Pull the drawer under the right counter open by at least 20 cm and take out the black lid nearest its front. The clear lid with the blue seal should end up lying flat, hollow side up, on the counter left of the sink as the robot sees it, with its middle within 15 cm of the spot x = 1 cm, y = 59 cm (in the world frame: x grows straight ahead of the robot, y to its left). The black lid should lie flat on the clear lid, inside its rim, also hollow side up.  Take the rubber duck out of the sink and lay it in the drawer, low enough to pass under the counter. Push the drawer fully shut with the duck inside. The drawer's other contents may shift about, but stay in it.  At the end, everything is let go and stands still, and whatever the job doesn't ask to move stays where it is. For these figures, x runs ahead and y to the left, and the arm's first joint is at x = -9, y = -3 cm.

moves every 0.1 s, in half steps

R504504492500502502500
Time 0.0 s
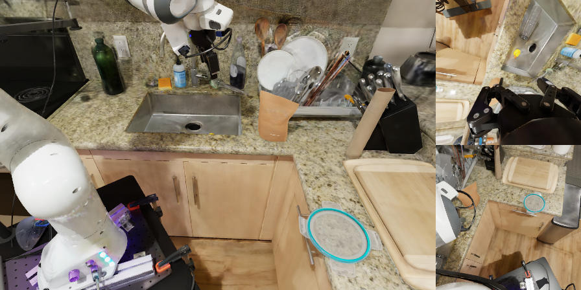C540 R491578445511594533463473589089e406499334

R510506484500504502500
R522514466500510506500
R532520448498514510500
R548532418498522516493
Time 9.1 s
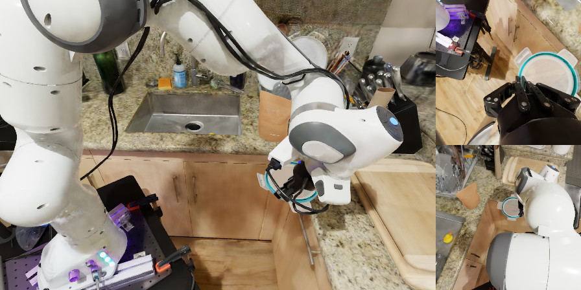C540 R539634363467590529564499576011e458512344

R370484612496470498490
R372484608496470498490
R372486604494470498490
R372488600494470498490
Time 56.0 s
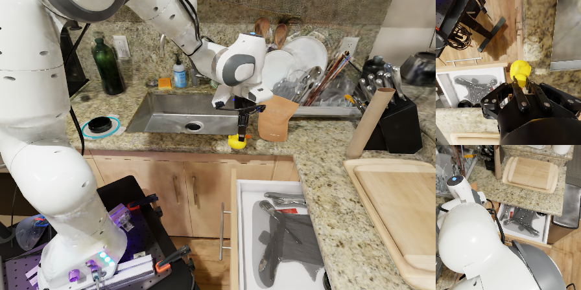C540 R521633421497600494515506599024e442507361

R564490338514484496490
R566494340514486494490
R564506344514486494490
R564516346512486494490
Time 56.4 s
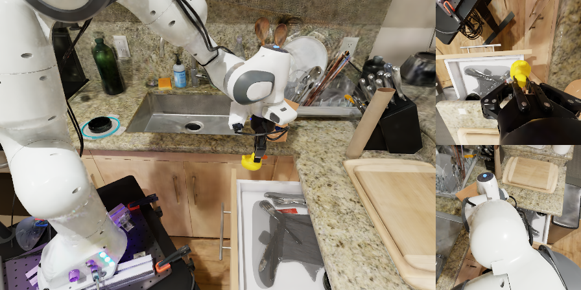C540 R531634398497600495511505599024e443506354

R556536360512488494490
R552552372510488492490
R538576402510490492490
R530594424508492492490
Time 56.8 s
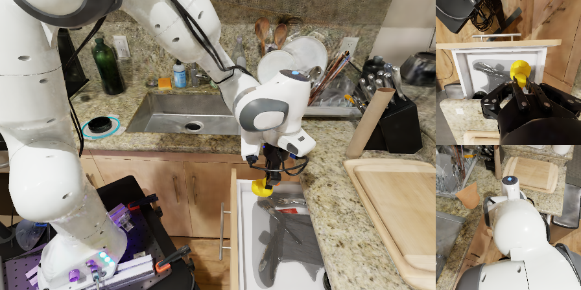C540 R538641375496600497507504600024e447506351

R520614444508492492490
R516626452506494492490
R514622464506494492490
R516612474506496492490
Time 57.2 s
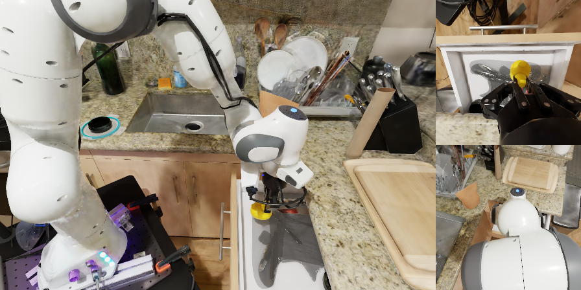C540 R537661366496600497506503600024e458513354

R518584486506496490490
R522560496506496490490
R526530502506496490490
R528506504506496490490
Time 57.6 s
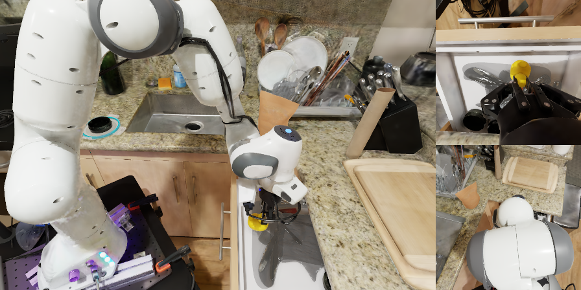C540 R536672364495600497506503600024e464519357

R528494504508496490490
R526490502508496490490
R524492500506496490490
R524492500506496490490
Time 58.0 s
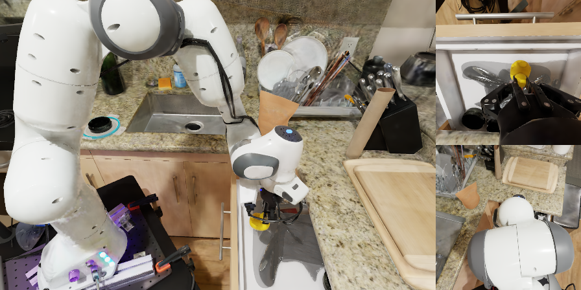C540 R538672365497600498505502600024e465519356

R518494500504498492490
R510496500
R504496500
hold
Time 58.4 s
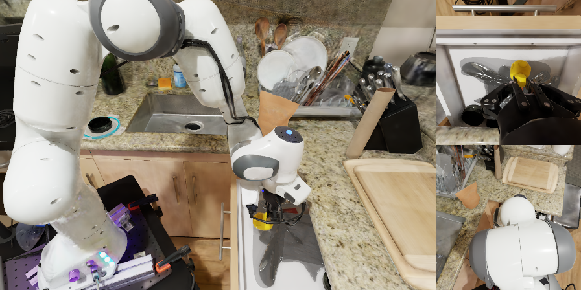C540 R540671365500600500504500600024e465519356

hold
R496498500
R496498500
R496498500
R496498500
R496498500
R496498500
R496498500
R496498500500500500529
R498498500500500500529
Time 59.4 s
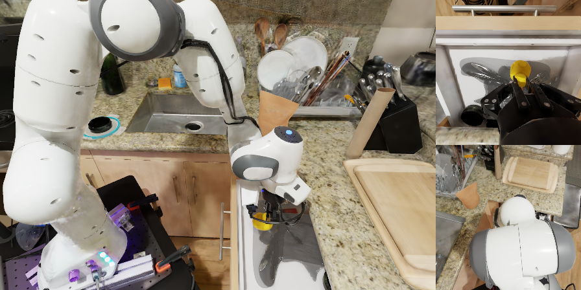C540 R540672365500600500504500600028e465519356

R498498500500500500529
R500496500500500500521
R498498500500500500512
hold
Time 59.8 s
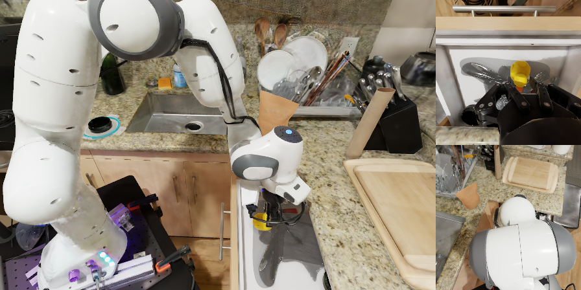C540 R540671365500600500504500600054e465519356

hold
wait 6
R498480500
R494460500
R480430500
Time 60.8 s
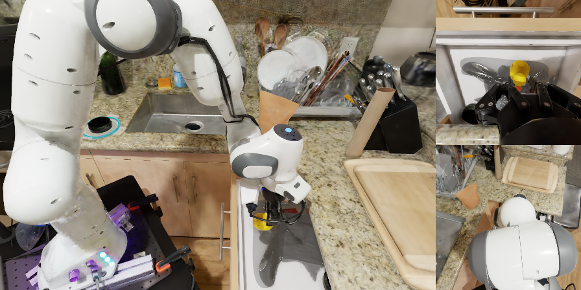C540 R540669365501600500504500600053e463517355

R468406498
R440406492
R420414488
R384440482498504506500
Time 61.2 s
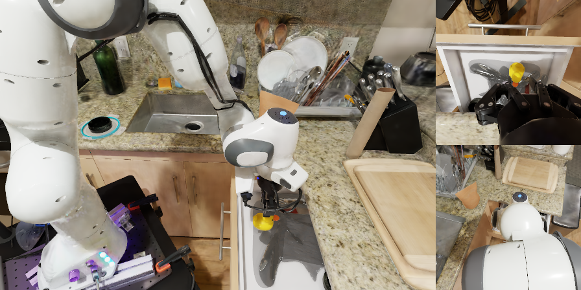C540 R534657365502600501503499600053e453510351

R358464476498504506500
R334480474498504504500
R324486472
R336490476
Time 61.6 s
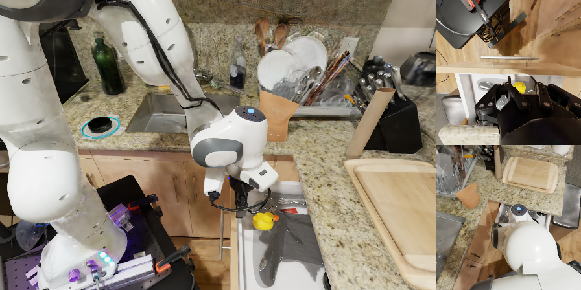C540 R512656362498600500503500600053e440503345

R350492478
R382508484
R410524488
R444556492
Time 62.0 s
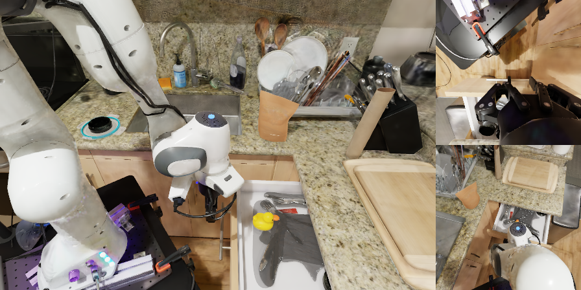C540 R493658360499600501503499600053e431500340

R470582494
R494596496
R510604494
R536590492494498498500
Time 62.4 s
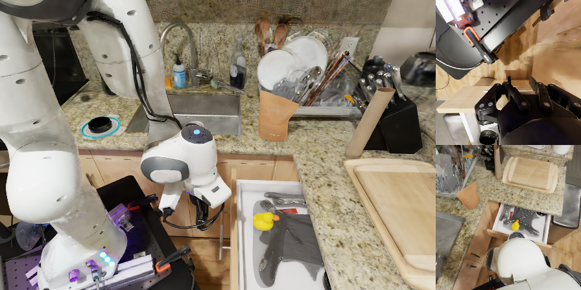C540 R488668359502600501505499600053e440503347

R560574494496498496500
R590550496498498492500
R606534498498500488500
R630524500500500484500
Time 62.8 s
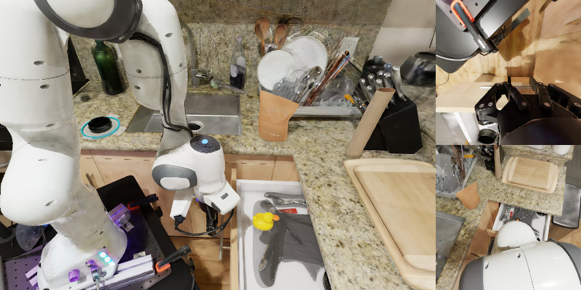C540 R496674358505600500504500600053e451509351

R646520498500500480500
R666518494498500476500
R686518492498500474500
R696518492498500472500
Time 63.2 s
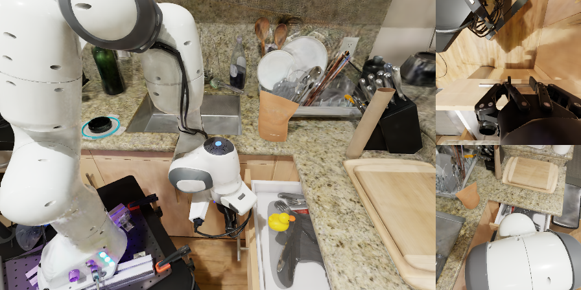C540 R511674358514599499505500600053e458513353

R698518492498500470500
R698518492498498470500
R696518492498498470500
R686520492498498472500
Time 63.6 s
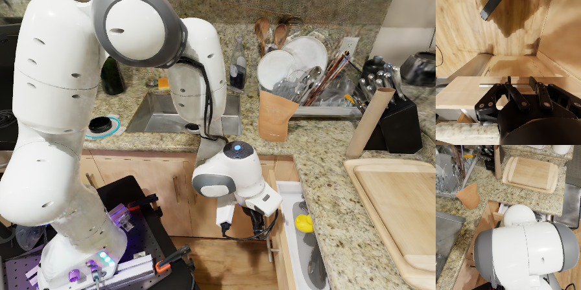C540 R537675357529596499505500600053e467520354

R676520492498498474500
R652520494498498478500
R632520494498498482500
R606518494498498488500
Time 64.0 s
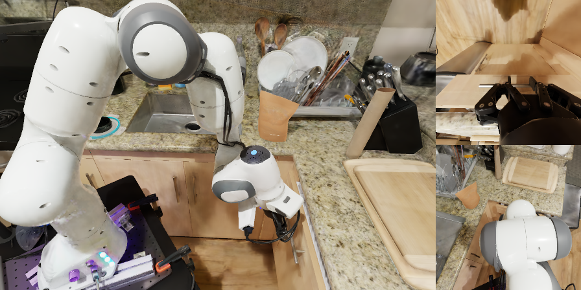C540 R554675356538593498506500600053e474526354

R590516496498498492500
R578514496500496494500
R572514496
R558514496
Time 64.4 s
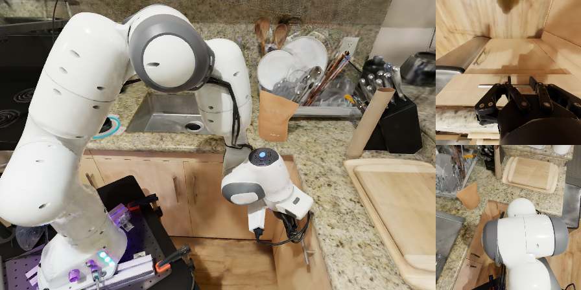C540 R562676356541591498505500600053e476530354

R546514496
R534514496
R528514496
R524512498
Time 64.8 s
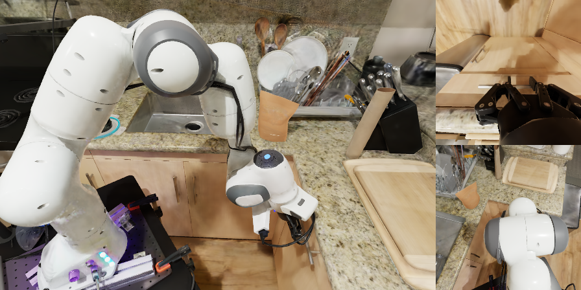C540 R565677356541591498504500600053e478531354

R518508500
R512502502
R510496504
R508492504
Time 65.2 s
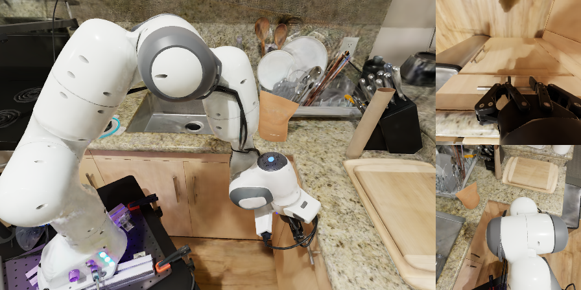C540 R566679355540592498504500600053e479533354

R506490504
R506490504
R506490504
R506490504
R506490504
R506490504
R506490504
R496482504500502498506
R486472504500502498506
R464454506500502498518
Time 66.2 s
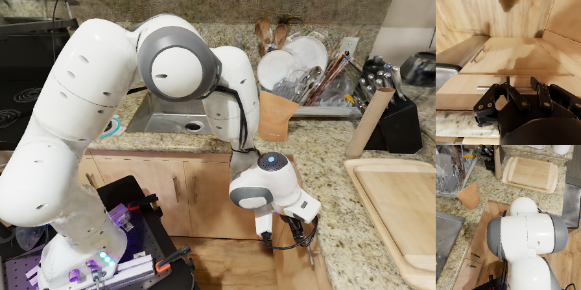C540 R566679355539592498504500600060e479532354

R442436506500502498513
R424424506500502498522
R410418502500502498513
R408428498500502500516
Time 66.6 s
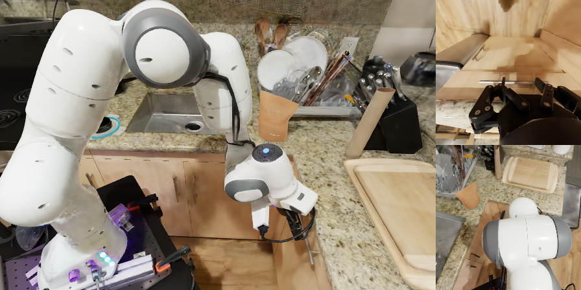C540 R563671357541591500503499600081e474527353

R406444494498504502509
R418466492498504502505
R432482492
R442492492
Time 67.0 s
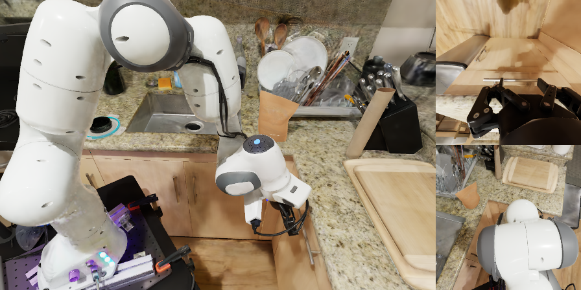C540 R558665358541591500502499600088e469521353

R450496490
R454498490
R456496492
R460496494
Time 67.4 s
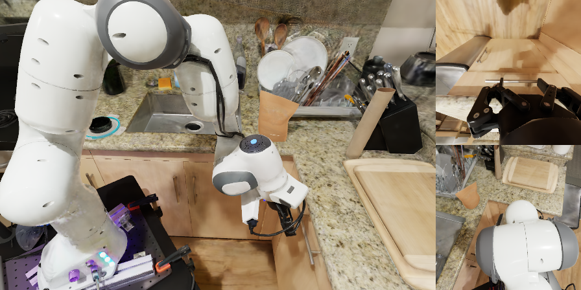C540 R556665357541591499503500600088e468520354

R466498496
R478500496
R490502496
R498502496
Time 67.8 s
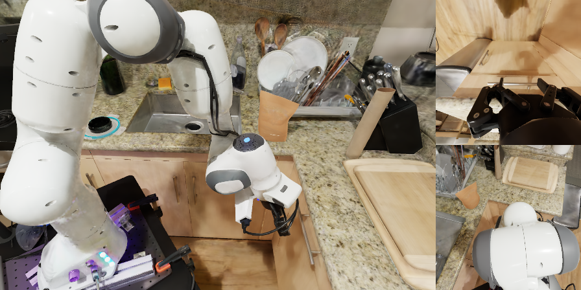C540 R551664357541591498504500600088e465519354

R504502498
R506504500
R506504502
R506504502
R506504502
R506504502
R506504502
R506504502
R504504502
R504504502
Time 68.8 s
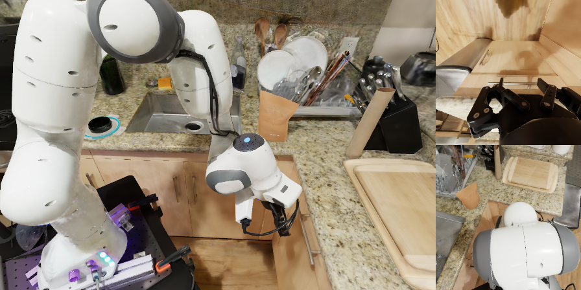C540 R552664356541591498504500600088e465519354

R502504500
R502504500
hold
hold
hold
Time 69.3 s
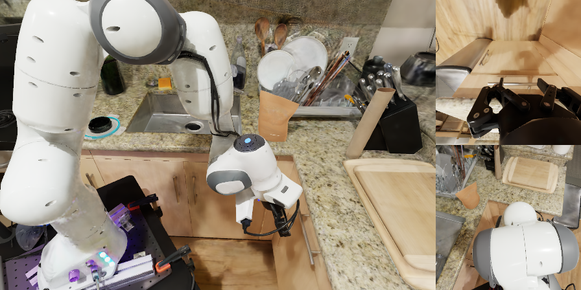C540 R552665356541591498504500600088e466519354

hold
hold
hold
hold
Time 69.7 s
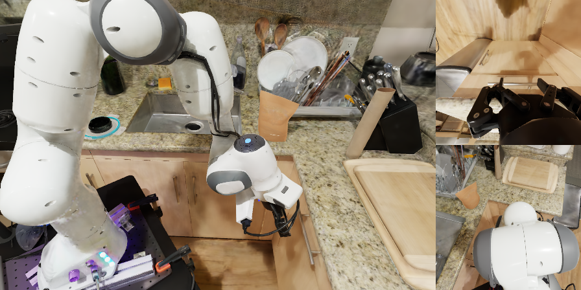C540 R552665356541591498504500600088e466519354

hold
hold
hold
hold
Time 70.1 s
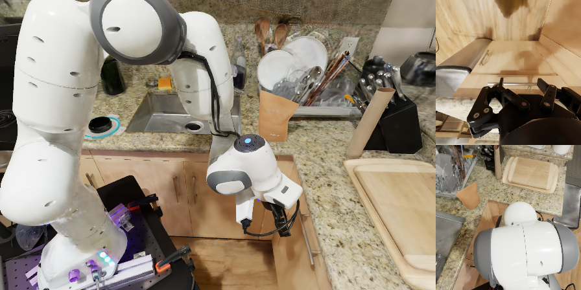C540 R552665356541591498504500600088e466519354

hold
hold
hold
hold
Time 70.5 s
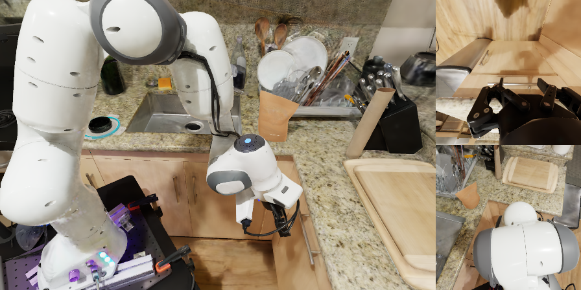C540 R552665356541591498504500600088e466519354

done
